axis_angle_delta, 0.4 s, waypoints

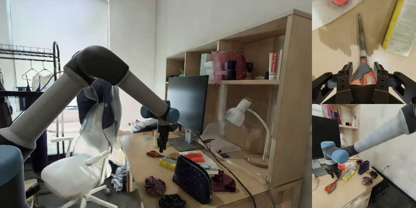R 673 246 58, 0 0 -100, -83 -56 0, 42. Camera 155 -498 451, 52 84 -13, 85 -52 2

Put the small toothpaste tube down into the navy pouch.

position: 2.9 -5.4 1.5; rotation: -0.79 -0.59 0.15 13.0; gripper: 4.2
